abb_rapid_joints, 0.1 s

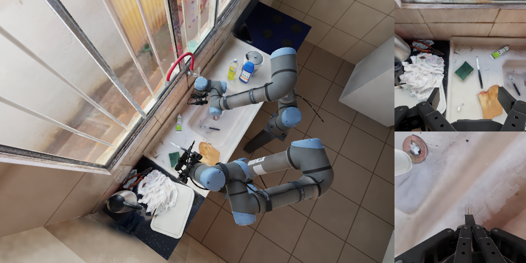R joints -61 -116 -104 -48 82 -103, 605 -138 138, 10 -10 -99, 75 66 1, 1. L joints -44 -54 -110 -85 70 39, 377 347 526, 48 0 -88, 3 -100 2, 88. Camera 268 392 1474, 15 -22 -96, -84 -55 0
T_ROB_R: MoveAbsJ [-61.0,-116.4,-104.1,-47.6,82.5,-103.1], vmax, fine, tool0;
T_ROB_R: g_MoveTo 0.7;
T_ROB_L: MoveAbsJ [-44.3,-54.4,-109.7,-84.9,70.1,39.3], vmax, fine, tool0;
T_ROB_L: g_MoveTo 87.6;

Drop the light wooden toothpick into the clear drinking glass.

T_ROB_R: MoveAbsJ [-60.8,-113.9,-104.3,-49.9,82.5,-102.9], vmax, fine, tool0;
T_ROB_R: g_MoveTo 0.0;
